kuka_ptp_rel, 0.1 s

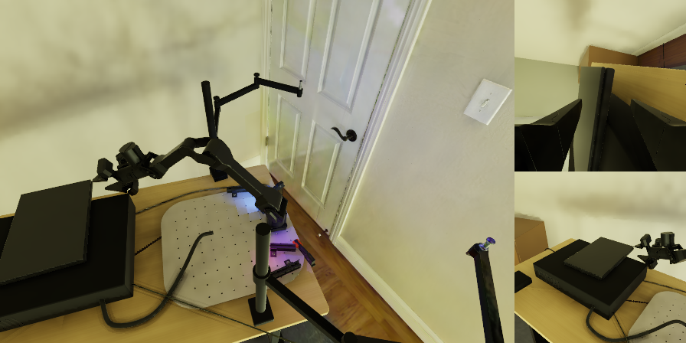R joints -27 135 92 24 -22 72, 603 -230 107, 95 -6 -31, -31 -17 -93, 58. Camera 188 555 870, -14 -68 -71, -98 21 0

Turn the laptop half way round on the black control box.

PTP_REL {A1 0.17, A2 1.66, A3 2.73, A4 -1.05, A5 -0.11, A6 0.97}
GRIP(57.9)
